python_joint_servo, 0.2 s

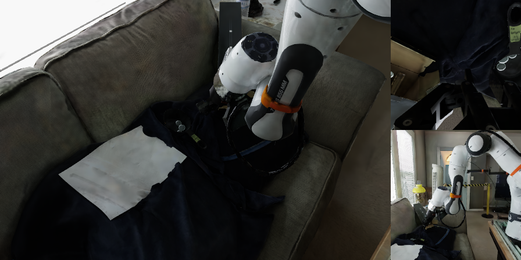R joints 4 42 -18 -124 -30 194 37, 634 -104 184, 44 -14 -89, 23 97 -4, 28. Camera 213 398 818, 46 -48 -74, -72 -69 0
arm.servo_j([0.067, 0.735, -0.306, -2.163, -0.525, 3.391, 0.648])
arm.gripper.move(0.028)

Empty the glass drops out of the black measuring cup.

arm.servo_j([-0.106, 0.735, -0.156, -2.212, -0.725, 3.506, 0.514])
arm.gripper.move(0.029)
